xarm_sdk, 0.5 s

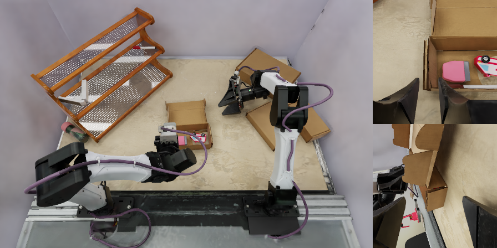R 407 -155 67, -6 94 -34, 9 -34 -94, 84. L 232 80 81, 91 8 -41, 8 -100 -1, 28. Camera -114 13 861, 48 -1 -88, 0 -100 1
right.set_servo_cartesian([406.8, -154.6, 66.6, -110.0, -3.6, 4.9])
right.set_gripper_position(817)
left.set_servo_cartesian([232.0, 79.9, 80.8, -179.0, -65.5, 3.9])
left.set_gripper_position(270)

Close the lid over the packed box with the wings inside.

right.set_servo_cartesian([401.6, -142.5, 69.6, -106.5, -1.5, 4.7])
right.set_gripper_position(820)
left.set_gripper_position(271)
